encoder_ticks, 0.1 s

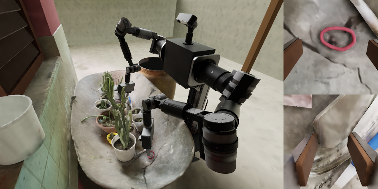R joints 16 96 -43 -104 -92 -48 -4, 421 -208 34, 15 -5 -99, -92 -37 -12, 29. L joints -17 58 30 -117 -95 74 -49, 426 380 89, -3 14 -99, -50 -86 -10, 62. Camera 630 815 791, -28 -78 -56, -94 34 0
2225,3145,1557,868,997,1497,2004,29,1849,2705,2388,718,963,2886,1488,62

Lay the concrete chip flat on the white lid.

2225,3145,1557,868,997,1497,2005,27,1849,2705,2388,718,963,2886,1488,63
